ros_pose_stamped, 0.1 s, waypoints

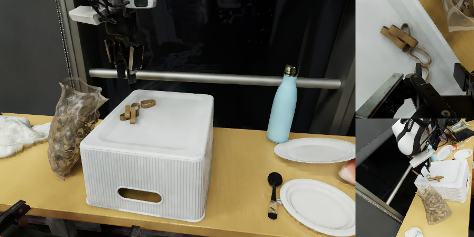R 660 46 247, 2 0 -100, 52 86 1, 49. Camera 88 -268 443, 86 25 -45, 29 -96 1
pose: {position: {x: 0.6595, y: 0.0463, z: 0.2472}, orientation: {x: 0.268, y: 0.963, z: 0.002, w: 0.010}}
gripper: {position: 0.0491}

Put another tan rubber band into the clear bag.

pose: {position: {x: 0.6900, y: 0.0147, z: 0.2310}, orientation: {x: 0.272, y: 0.962, z: 0.001, w: -0.002}}
